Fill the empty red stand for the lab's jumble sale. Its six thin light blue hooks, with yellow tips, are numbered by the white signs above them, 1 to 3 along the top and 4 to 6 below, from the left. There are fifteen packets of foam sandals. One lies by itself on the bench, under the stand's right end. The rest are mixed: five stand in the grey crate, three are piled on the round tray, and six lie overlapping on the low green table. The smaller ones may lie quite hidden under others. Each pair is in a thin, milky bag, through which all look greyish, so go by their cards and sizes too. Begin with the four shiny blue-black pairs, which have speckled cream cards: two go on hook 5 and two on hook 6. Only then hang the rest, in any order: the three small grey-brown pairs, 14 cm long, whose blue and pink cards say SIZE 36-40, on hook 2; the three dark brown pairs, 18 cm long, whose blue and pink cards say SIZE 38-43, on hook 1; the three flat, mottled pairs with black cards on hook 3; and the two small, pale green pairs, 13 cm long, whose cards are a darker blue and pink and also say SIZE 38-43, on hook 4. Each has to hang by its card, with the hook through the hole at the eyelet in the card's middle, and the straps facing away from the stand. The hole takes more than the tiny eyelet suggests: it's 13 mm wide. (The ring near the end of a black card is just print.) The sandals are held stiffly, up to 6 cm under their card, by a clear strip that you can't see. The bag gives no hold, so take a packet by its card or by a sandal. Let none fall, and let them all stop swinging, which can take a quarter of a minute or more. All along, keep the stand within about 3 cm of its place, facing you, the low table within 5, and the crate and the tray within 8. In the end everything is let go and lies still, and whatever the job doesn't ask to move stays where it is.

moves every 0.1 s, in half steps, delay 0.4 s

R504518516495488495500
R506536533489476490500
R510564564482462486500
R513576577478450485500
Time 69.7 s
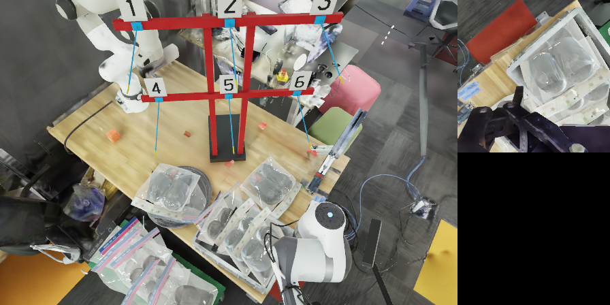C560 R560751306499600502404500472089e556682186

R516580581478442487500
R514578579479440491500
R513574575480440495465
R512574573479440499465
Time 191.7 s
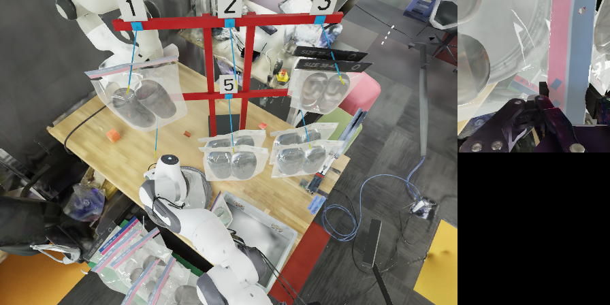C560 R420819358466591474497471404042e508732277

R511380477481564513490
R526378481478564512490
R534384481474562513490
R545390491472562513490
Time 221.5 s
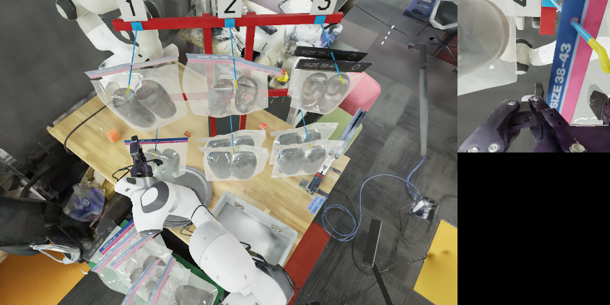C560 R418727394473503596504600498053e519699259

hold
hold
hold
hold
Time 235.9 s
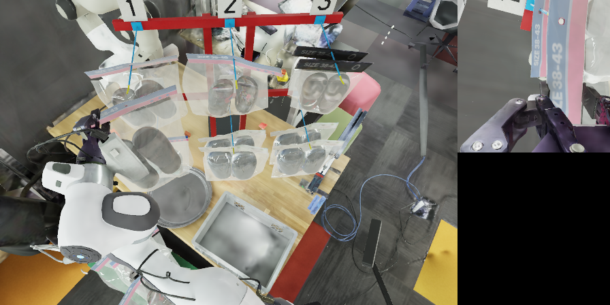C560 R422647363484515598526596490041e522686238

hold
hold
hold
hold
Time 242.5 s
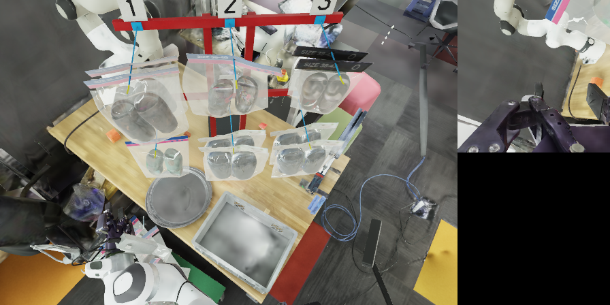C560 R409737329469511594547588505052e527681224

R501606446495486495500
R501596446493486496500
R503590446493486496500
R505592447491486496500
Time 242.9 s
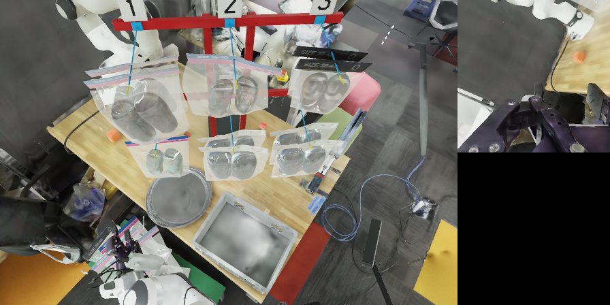C560 R409763317459517590552585508052e524682225

R502590444489486497500
R502588442489486497500
R505586437487486497500
R507588436487488499500
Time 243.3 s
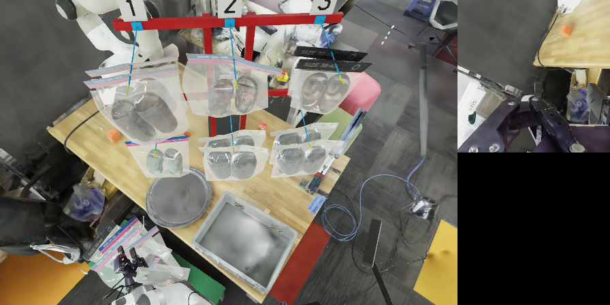C560 R410783306451525584555583507052e521684228

R506586435485488500500
R505586431484488500500
R506576433483490498500
R506572433483490498500
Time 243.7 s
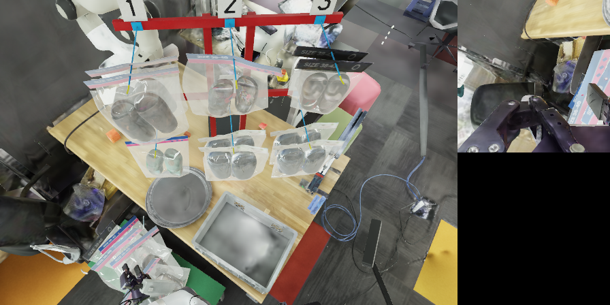C560 R411802293444534576557582505052e516686231

R503566431482492501500
R504564433482494502500
R499558432480496501500
R496554427478498501500
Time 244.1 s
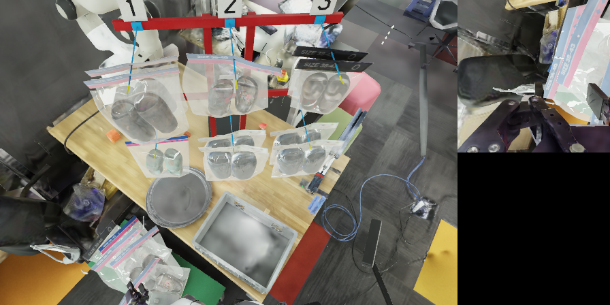C560 R412819278440544567558582499052e511690234

R488554427476500502500
R482554430474502502500
R473544474486502501500
R468530518
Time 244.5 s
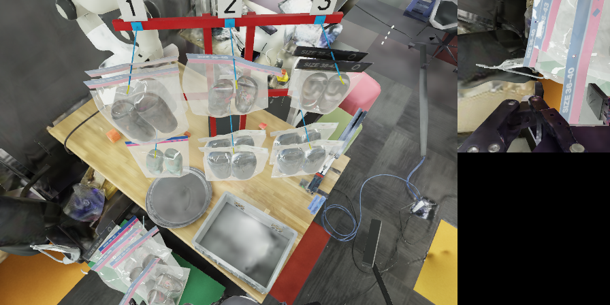C560 R412831263437553557558581488052e506694237

R480514526
R493508506
R501496498
R501496498e499494488
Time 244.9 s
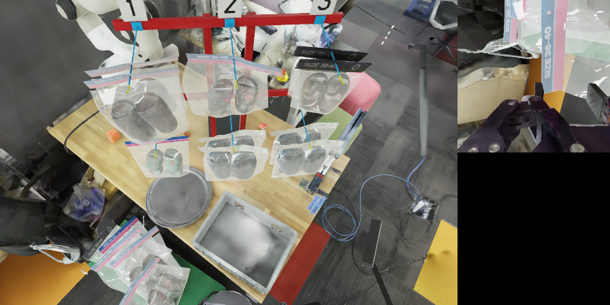C560 R407840257438558553556580479052e501698240

hold
hold
hold
hold
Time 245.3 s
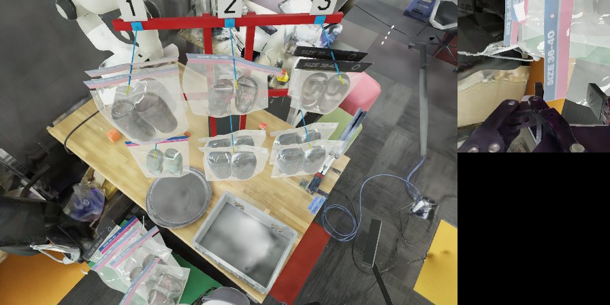C560 R406841258438558552557580479052e499700241

hold
hold
hold
hold
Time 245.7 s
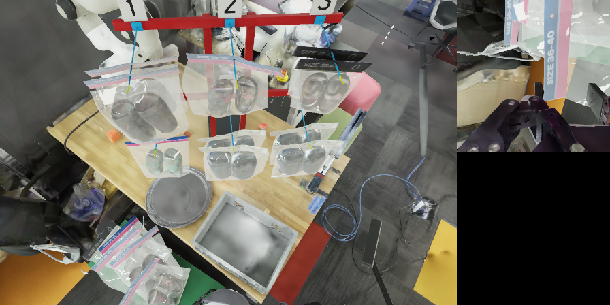C560 R407841258438558552556580479052e499701241

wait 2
R483518515505500505500
R468538529511500510500
R449562542511502512500
R442566548509502510500
R446542540503500505500
R460526531
R474516519
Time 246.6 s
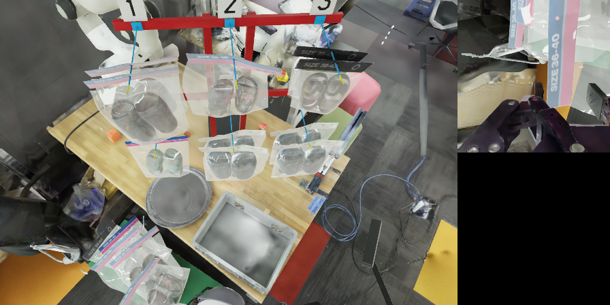C560 R402847263435552556552584483052e494706243

R477516516
R489514507
R495506503e492504494
Re496498491
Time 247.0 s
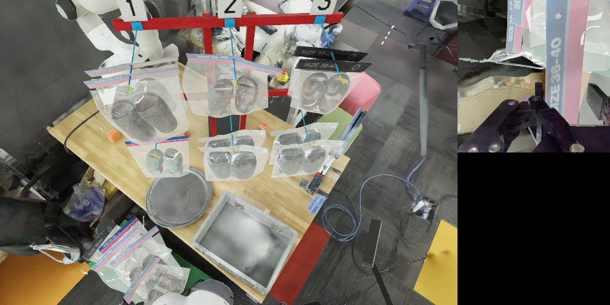C560 R393853270434549557550585484052e488716248

hold
hold
hold
hold
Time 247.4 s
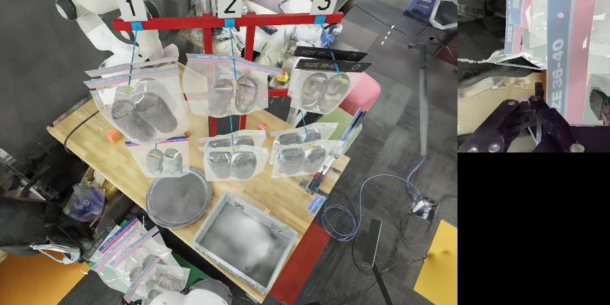C560 R392855271434549557550585485052e487718249

hold
R500500498
R501498498
R501498498500500500460
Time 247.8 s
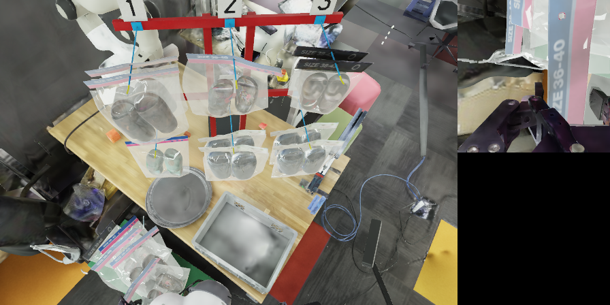C560 R392855271434549557550585484052e487718248

R502498500502500500460
R502498500502500500460
R502498500500500500460
R502498500500500500460
R502498500500500500460
hold
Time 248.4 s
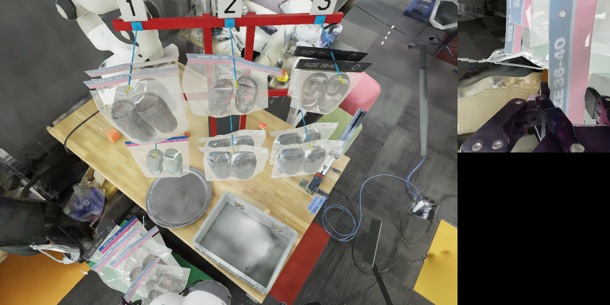C560 R392855270434549557550585485041e487718248

hold
hold
hold
R500482500
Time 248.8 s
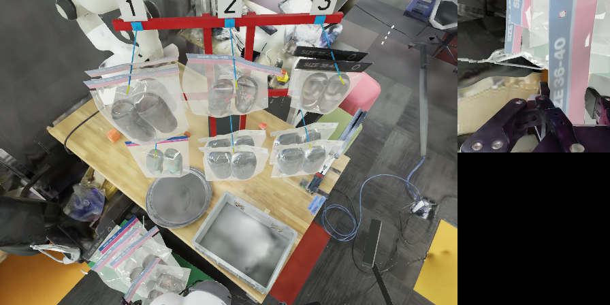C560 R392855270434549557550585485041e488717247

R502464500
R505438497
R507428496
R507428496
R505434497
R505454497
R504466499
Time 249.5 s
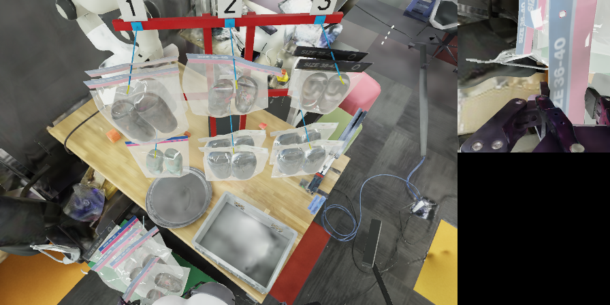C560 R393844270434549557550585485041e491710245

R502488500
hold
hold
hold
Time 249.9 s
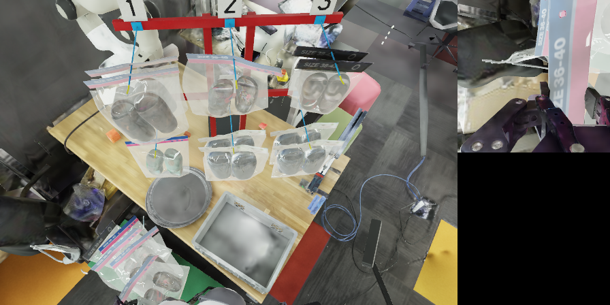C560 R393833269434549557550585485041e497702241

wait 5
R506482517504502499490
R512466532508504498490
R521442550510506498490
R528434553512508497490
R532426562512510497490
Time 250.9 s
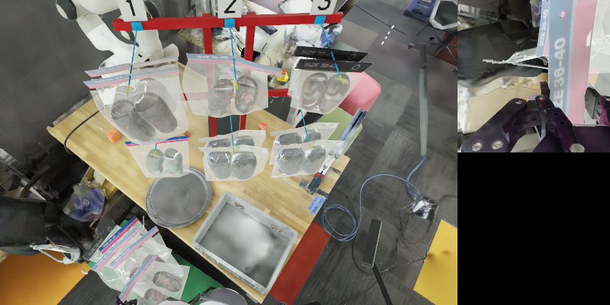C560 R394832270434549557550585485041e499700241

R533422564511510495490
R536412569511512495490
R541404572514514497490
R541406566512516499490
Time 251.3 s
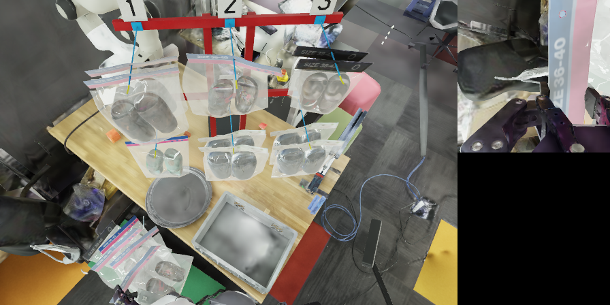C560 R398819282439544565551585490041e505695238

R540410562508516500490
R540410560507516502490
R541408558507516502490
R545408555507516502490
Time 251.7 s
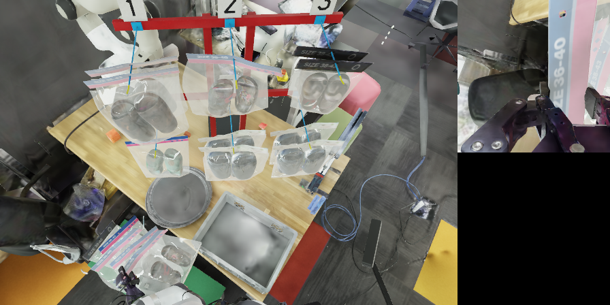C560 R405800297447539575552585492041e515688232

R544406553505518505490
R547398554504518507490
R549394556504520507490
R553386555502520510490
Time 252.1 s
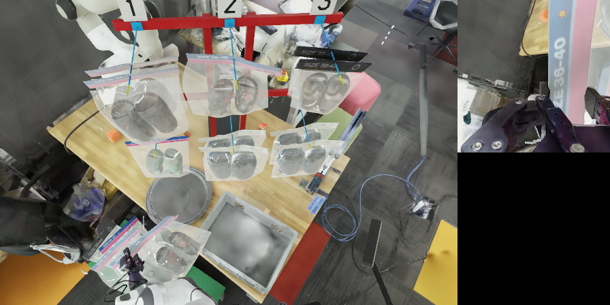C560 R413781310456534583549587491041e524683226

R557384554503520512490
R558382551501518514490
R560382551501518514490
R559384547500516515490
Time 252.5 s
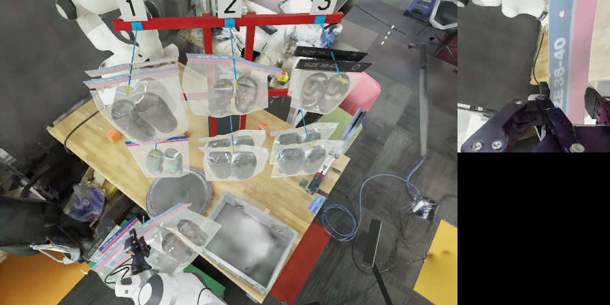C560 R424759323467528590542590487041e533680219

R561384545500516515490
R562382542500516516490
R564382540502514516490
R565384535502512516490
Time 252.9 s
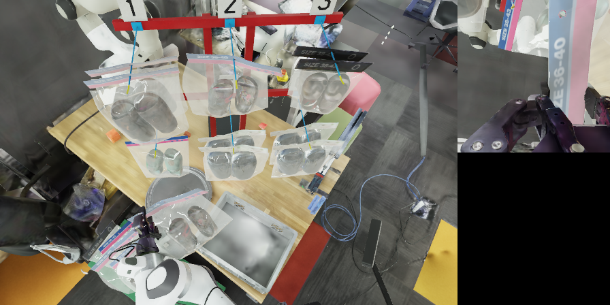C560 R436734334477523594530594484041e541678212

R569384536501510518490
R570384534501510518490
R568384532502508518490
R569386530504508516490
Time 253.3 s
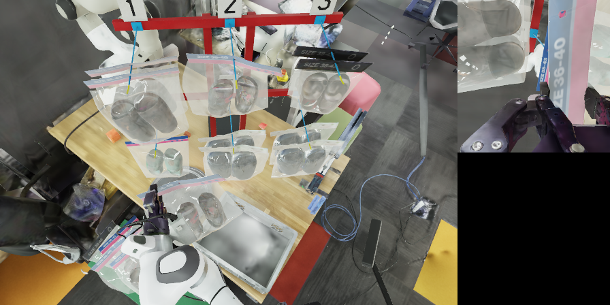C560 R450709343485520597517597483041e547678207

R571382530504506516490
R575384529504506517490
R573384529506504517490
R574388531506504515490
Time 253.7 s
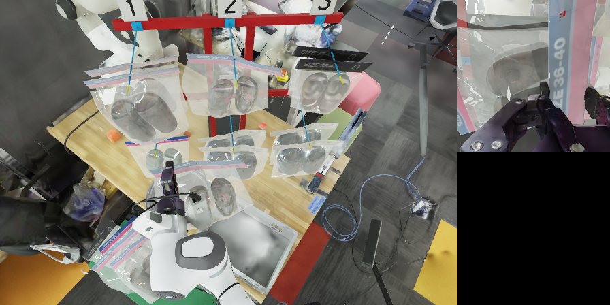C560 R465685350490516598503599484041e551678204

R572388533506502515490
R556406542507502511490
R539424550506500509490e480496536
R513464552
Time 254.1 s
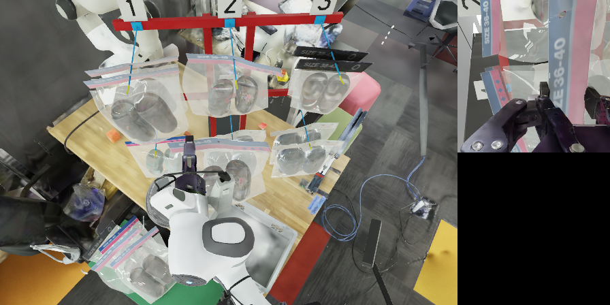C560 R481661356493511599490599488041e554678204

R499484546
R491500523
R495494505
R503492495
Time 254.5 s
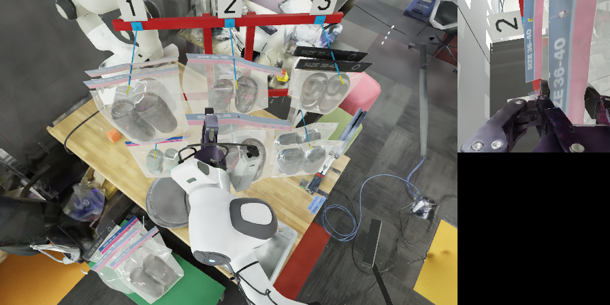C560 R491645366494507600484598492041e553678209

R503496497
hold
hold
hold
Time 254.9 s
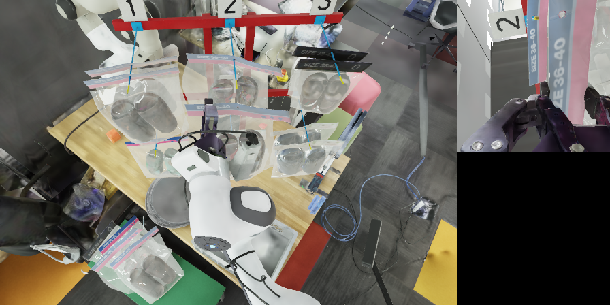C560 R489645369494507600484598492041e550678213

hold
hold
hold
hold
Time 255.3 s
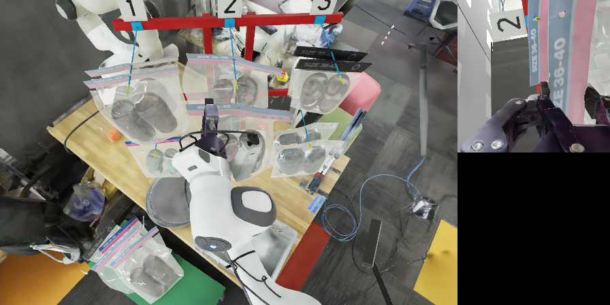C560 R490645369494507600484598492041e550678213

R500488506
R499476513504500499490
R497466528506500500490
R495470538506500500490
R495482538
R497490530
R498496515
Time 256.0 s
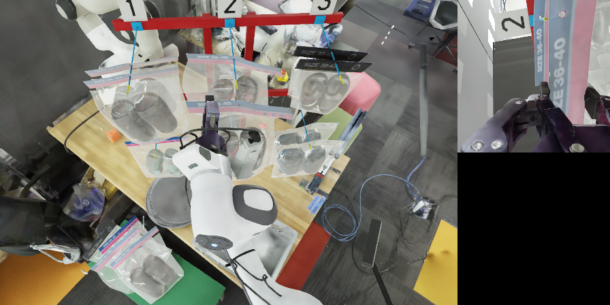C560 R490641370493505600484598494041e549678215

R500496506
hold
hold
hold
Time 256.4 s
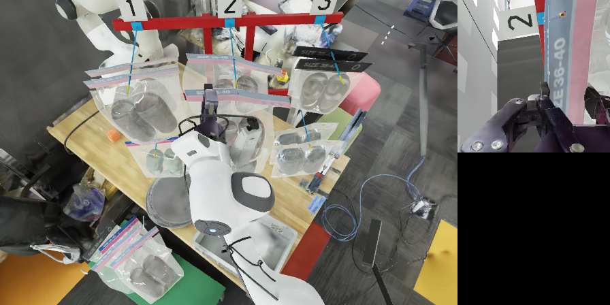C560 R489639376493504600484599495041e546678220

R499498511
R497498521
R497500528
R499500527
R500502525
R500502523
